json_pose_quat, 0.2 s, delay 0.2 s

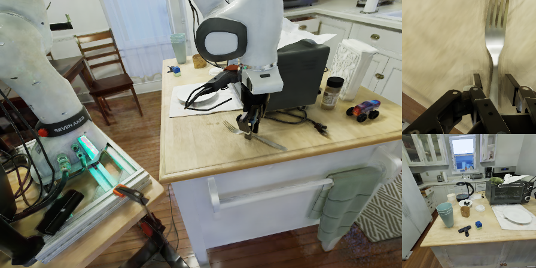R 366 -399 21, 0 1 -100, 100 8 0, 33. Camera -43 -640 396, 51 59 -62, 69 -71 -11
{"arm": {"position": [0.366, -0.399, 0.021], "rotation": [0.002, -0.678, -0.735, -0.003], "gripper": 0.033}}

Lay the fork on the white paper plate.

{"arm": {"position": [0.369, -0.405, 0.015], "rotation": [-0.002, -0.678, -0.735, -0.002]}}
